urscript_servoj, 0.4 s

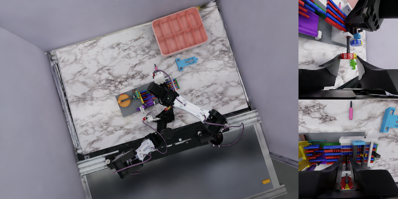R joints 42 108 83 -42 22 32, 336 -58 96, 50 -2 -86, 8 -99 7, 21. L joints -76 98 35 34 -50 -82, 207 -58 91, 88 -35 -31, 5 -58 81, 50. Camera 228 49 1462, 5 -1 -100, -29 -96 0
servoj([0.7351, 1.8809, 1.4541, -0.7378, 0.3754, 0.5503]) # right
rq_move(194) # right
servoj([-1.3207, 1.7055, 0.6175, 0.5850, -0.8779, -1.4258]) # left
rq_move(113) # left

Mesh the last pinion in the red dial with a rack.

servoj([0.7357, 1.8828, 1.4541, -0.7375, 0.3777, 0.5503]) # right
rq_move(255) # right
servoj([-1.2419, 1.7294, 0.6385, 0.6337, -0.8014, -1.3670]) # left
rq_move(126) # left
